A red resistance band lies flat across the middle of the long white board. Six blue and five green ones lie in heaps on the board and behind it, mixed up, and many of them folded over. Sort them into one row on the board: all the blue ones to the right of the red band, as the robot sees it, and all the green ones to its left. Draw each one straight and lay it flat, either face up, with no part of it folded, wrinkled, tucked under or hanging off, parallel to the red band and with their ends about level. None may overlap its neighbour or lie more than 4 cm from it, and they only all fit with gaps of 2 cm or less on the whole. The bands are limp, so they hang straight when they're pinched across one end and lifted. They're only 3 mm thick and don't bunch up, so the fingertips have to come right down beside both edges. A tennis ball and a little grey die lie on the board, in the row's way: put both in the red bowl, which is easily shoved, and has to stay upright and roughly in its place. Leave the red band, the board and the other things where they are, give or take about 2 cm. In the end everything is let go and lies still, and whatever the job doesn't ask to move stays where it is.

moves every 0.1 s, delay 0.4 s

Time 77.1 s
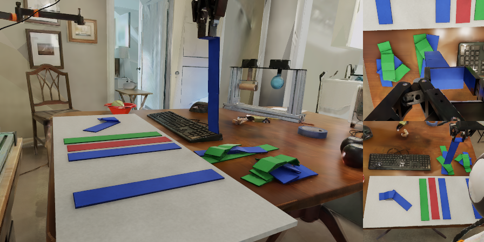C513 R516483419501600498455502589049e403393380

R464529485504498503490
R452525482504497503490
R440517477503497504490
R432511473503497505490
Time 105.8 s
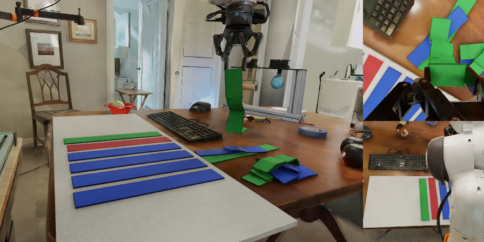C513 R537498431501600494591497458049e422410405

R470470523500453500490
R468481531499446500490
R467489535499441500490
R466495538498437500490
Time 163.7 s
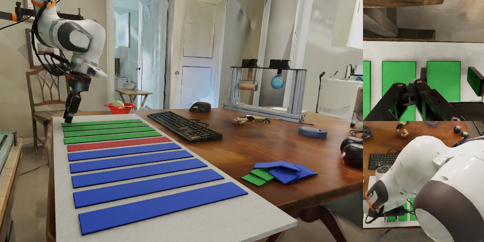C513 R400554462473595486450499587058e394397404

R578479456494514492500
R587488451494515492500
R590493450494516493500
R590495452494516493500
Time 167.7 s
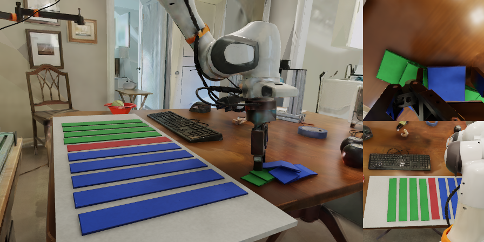C513 R553561398507599489539508592066e448433397

R499499499
hold
hold
hold
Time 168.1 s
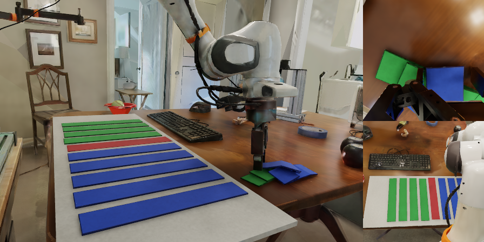C513 R553561398506599489539508592066e448433397

hold
R499499499500500500470
R499500499500500500470
R499499499500500500473
R499499499500500500482
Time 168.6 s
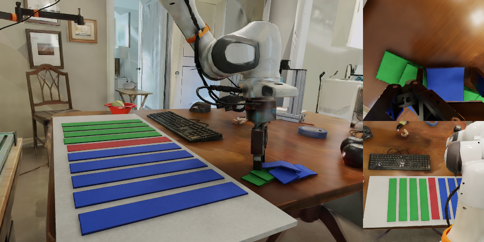C513 R553561398506599488539508592066e448433397

R500499499500500500486
R500499499500500500486
R500499499500500500486
hold
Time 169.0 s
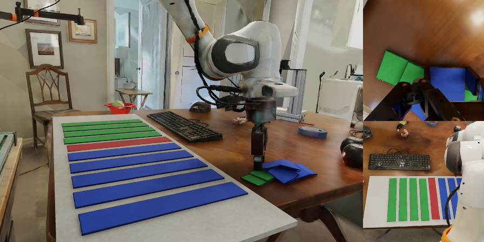C513 R553561398506599488539509592050e448433397

R499496500
R499493500
R499484500
R498475500
R497461499501500500490
R496450498502499501490
R493437498
R491428497503498502490
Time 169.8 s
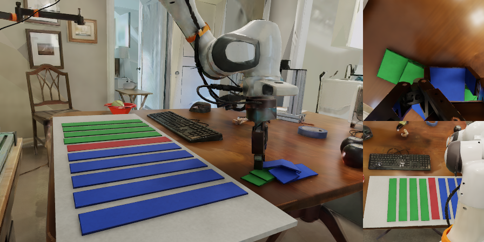C513 R553560398506599488539509592050e448432397

R489417497503497502490
R487410497504496503490
R487405496504495503490
R489403496505495503490
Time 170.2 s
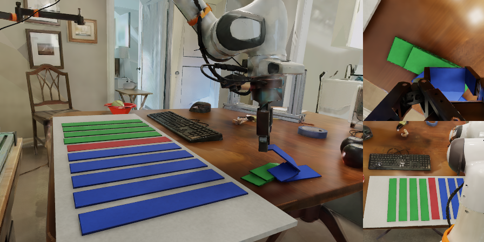C513 R554546397506599489540508592050e444426395

R491406495505494502490
R494411493504494502490
R496422490503491502490
R499431487502489503490
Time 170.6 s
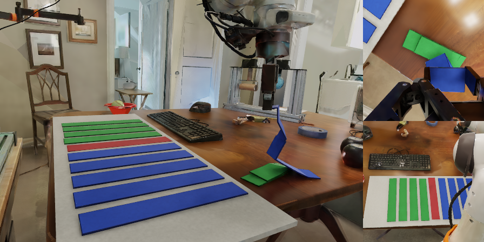C513 R552519396503600493538506592050e437415390

R502445483501486503490
R506455480501484503490
R508468476500481503490
R510477473499479504490
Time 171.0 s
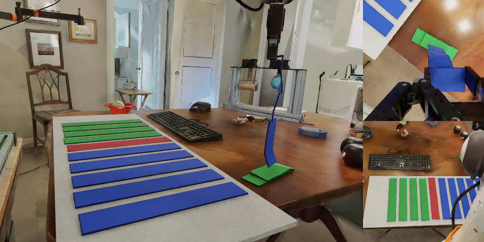C513 R550491393501600496534503594050e430408386

R513489470498476504490
R517499468498473505490
R518506466498472505490
R519509466498471505490
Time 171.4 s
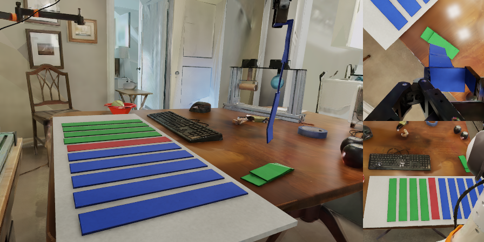C513 R549476385497600497520504598050e430407382

R518511466498471505490
R518512468498472505490
R516517472499474505490
R515522475499476505490
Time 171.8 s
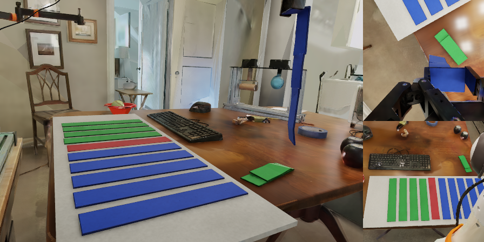C513 R550473373493600494496506600050e435411380

R512529479500479504490
R509535482500482503490
R503539485501485502490
R499541486501487501490
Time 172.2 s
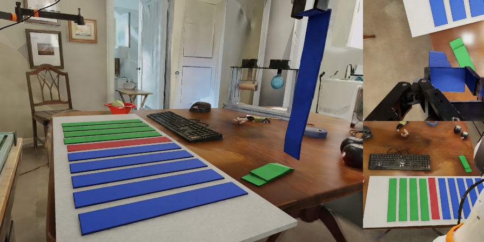C513 R552476362489599489471507595050e440416377

R489543487501491500490
R480543488501493499490
R467537487501495499490
R457530486501495499490
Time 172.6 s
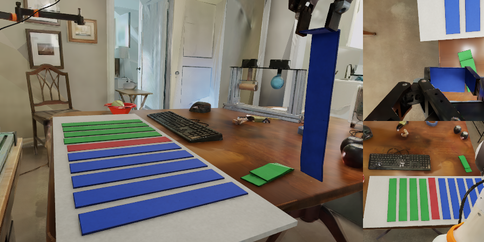C513 R552486354485598486457506590049e443419375

R445523483501496500490
R438519480501496501490
R432520478500496502490
R430522477500496502490
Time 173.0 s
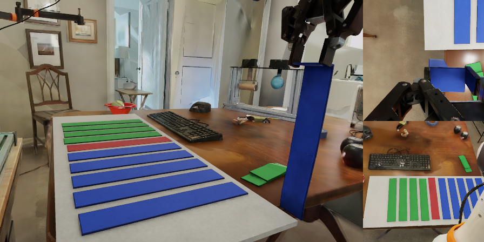C513 R548499347483597484454506588049e440416374

R429528477499496503490
R430533478499496504490
R433539479499496504490
R436544480499496503490
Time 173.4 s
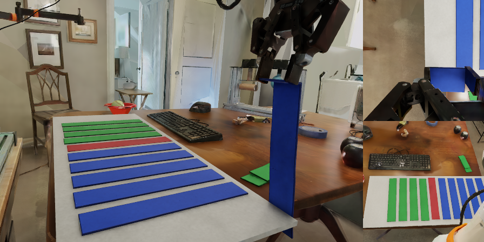C513 R531505338479596482453506588049e432408372

R440548481499496502490
R444550481499497502490
R449550483500497501490
R453550483500498500490
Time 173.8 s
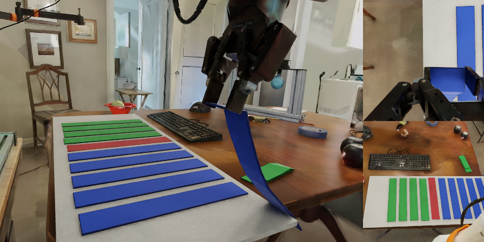C513 R511515328471593479453505588049e424402370

R460547484
R465546484500498498490
R473543486500498497490
R479541488500498497490
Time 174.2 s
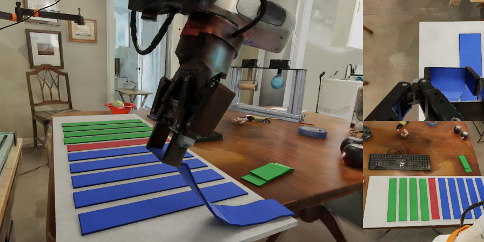C513 R491532320465591476451504587049e423401368

R485535491500498497490
R490530492500498497490
R494523493500498497490
R497519494500499497490
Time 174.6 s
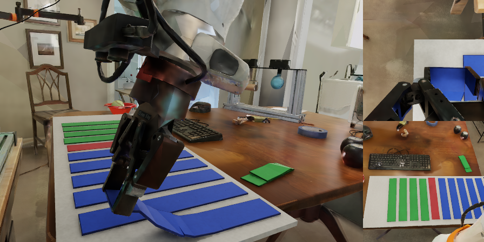C513 R481543316464590476451504587049e424402367

R500513495500499497490
R502510496500499497490
R503507497500499497490
R504506497500499497490
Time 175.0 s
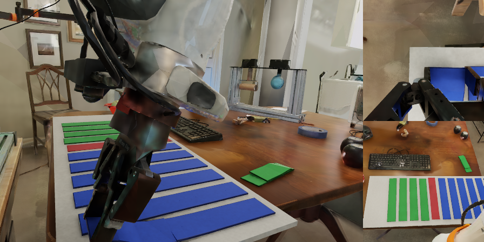C513 R476550314464590476451504587049e427404367

R504505497501499497490
R504505497501499497490
R503504497
R502503498
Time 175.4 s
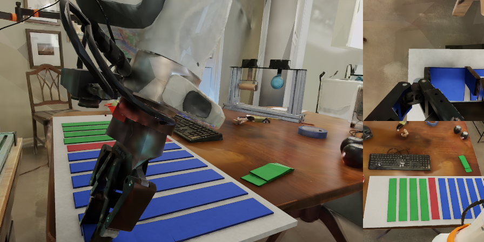C513 R475552314464590476450504587049e428405367

R501502500
hold
R501500502
R501500502
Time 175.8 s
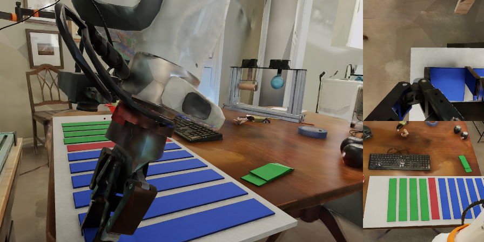C513 R476553313466591475450505586049e428405366

R501500502
hold
hold
hold
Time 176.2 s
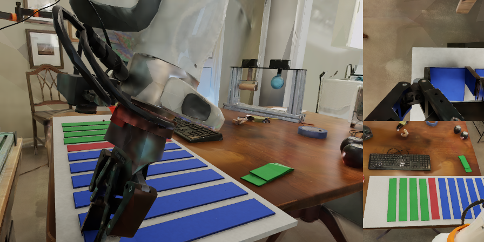C513 R476554313467591475450505586049e428405366

R501500501500500500514
R501499501499500500509
R501499501499500500509
hold
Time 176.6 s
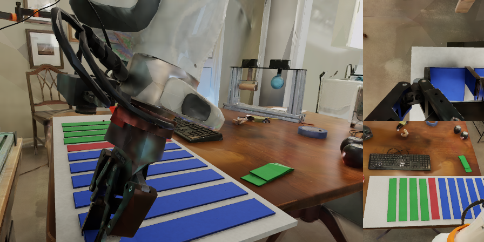C513 R476554313467591476450504586049e428405366

R501494501
R500489500500500500500
R504479504501499499500
R508470508502499498500
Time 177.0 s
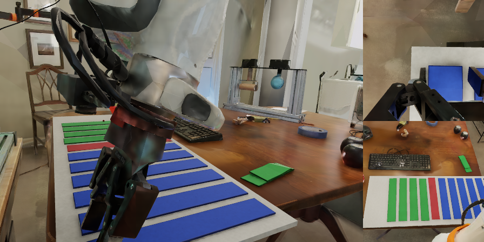C513 R476554313467591476450504586059e428405366

R519464521504498497513
R528461533505497496513
R542469550507496495510
R552479561508495495500
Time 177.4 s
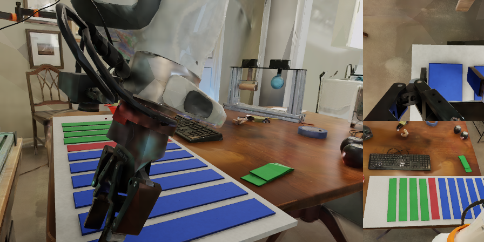C513 R478552313468592476449505586058e427405366

R558488567509495495500
R561494568508495495500
R563498566508495495500
R565501564507495495500
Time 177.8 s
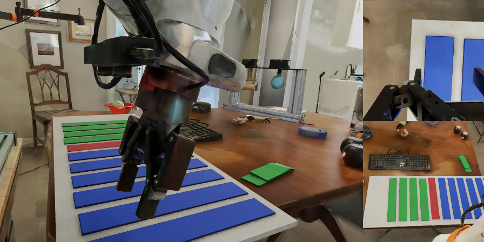C513 R488544323476595480447505585071e423402368

R567503563507494495500
R568504563507494495500
R568506562507494495500
R568508560507494494500
